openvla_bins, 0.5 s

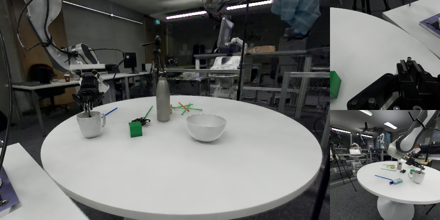R -302 -5 658, 25 69 -67, -96 10 -25, 12. Camera 304, -2 -96 -28

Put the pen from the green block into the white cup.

128 127 128 128 128 128 1
